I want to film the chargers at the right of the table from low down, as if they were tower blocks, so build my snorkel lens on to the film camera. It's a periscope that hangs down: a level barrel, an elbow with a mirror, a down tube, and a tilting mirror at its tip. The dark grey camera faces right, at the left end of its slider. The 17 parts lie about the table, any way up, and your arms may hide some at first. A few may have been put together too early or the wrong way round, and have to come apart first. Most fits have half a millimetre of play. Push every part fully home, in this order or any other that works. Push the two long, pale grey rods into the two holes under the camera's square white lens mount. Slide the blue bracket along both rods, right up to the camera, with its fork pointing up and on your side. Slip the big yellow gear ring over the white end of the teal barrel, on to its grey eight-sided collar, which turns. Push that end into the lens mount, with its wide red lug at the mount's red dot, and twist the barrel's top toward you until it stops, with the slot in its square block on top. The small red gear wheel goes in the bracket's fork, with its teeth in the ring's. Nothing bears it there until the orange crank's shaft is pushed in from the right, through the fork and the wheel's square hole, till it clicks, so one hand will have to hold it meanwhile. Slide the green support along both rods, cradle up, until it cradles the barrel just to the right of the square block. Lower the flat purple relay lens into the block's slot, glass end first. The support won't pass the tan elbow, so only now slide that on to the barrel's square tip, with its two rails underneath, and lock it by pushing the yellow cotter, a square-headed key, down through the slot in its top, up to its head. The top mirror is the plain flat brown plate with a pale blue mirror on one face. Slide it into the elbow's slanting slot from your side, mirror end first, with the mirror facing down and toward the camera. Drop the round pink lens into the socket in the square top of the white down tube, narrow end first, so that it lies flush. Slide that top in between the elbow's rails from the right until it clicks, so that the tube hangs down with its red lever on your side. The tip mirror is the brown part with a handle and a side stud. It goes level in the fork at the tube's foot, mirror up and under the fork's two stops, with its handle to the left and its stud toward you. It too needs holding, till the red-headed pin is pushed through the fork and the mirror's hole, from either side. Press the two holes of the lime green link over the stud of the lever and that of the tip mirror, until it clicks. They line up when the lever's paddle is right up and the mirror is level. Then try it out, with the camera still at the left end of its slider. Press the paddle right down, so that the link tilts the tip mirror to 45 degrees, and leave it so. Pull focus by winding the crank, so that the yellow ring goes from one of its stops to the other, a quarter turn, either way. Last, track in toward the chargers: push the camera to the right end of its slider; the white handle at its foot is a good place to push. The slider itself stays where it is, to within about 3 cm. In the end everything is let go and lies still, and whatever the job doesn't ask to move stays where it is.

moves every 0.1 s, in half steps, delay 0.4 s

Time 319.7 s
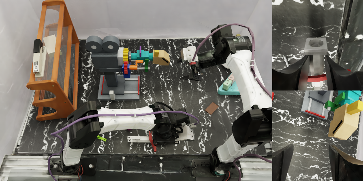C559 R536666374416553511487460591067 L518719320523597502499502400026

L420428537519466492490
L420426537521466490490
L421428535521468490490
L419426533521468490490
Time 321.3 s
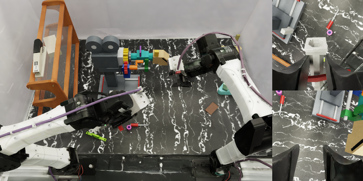C559 R526674366421561506484469594045 L480676333537576553551531419026

R450548484497522474500 L421406535526466483490
R450546486497522474500 L421408533524468485490
R448552488497522474500 L421408531524468485490
R446562488493524473500 L423408531526468485490
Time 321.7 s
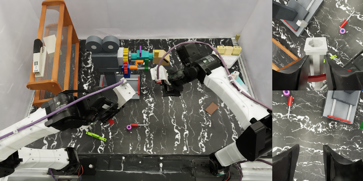C559 R517682359430571505483477596045 L470668337534569564563534430026

R446566488493524471500 L423412529527470487490
R444566484493522471500 L423410529527470487490
R440558485497522472500 L421406529527470487490
R438546489499522476500 L425406529527472487490
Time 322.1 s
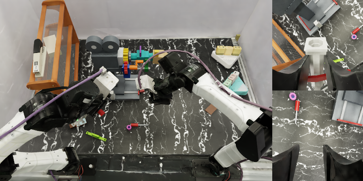C559 R509688353438579505485483597045 L460657341529560575575535443026

R434540489502522478500 L427404526529474487490
R434540489500522480500 L434404526528476485490
R440540487500520480500 L444404522528480483490
R457532493500516484500 L462416518524488485490
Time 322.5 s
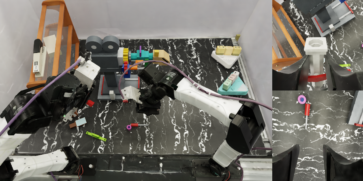C559 R501699346452588500488493599045 L449648345521550584585534459026

R465526494502516484500 L485438514519498490490
R471520495502514486500 L501454508513504494490
R469520493502512486500 L505460506513506494490
R473522493503510488500 L502460504513504494490
